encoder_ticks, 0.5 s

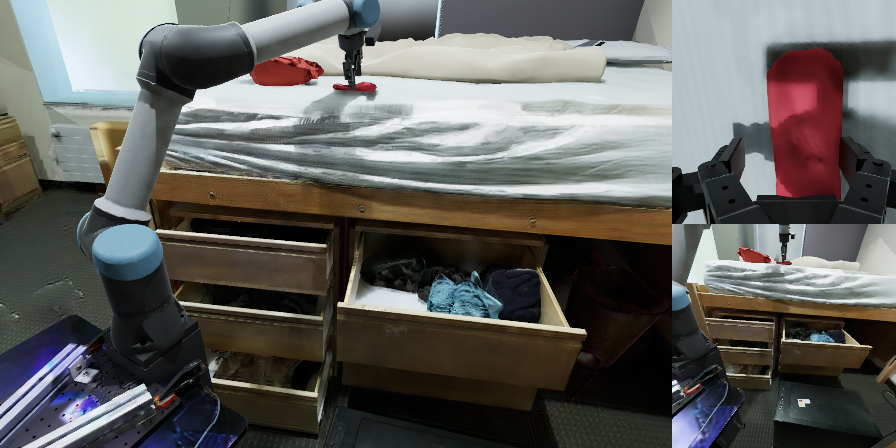R joints -197 -59 48 -99 -78 61, 798 -52 1235, 40 10 -91, -89 -22 -41, 64. Camera -354 -686 1432, 75 46 -48, 52 -85 0
-195,1371,2590,922,1162,2744,64

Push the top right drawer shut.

-197,1369,2584,930,1163,2742,73
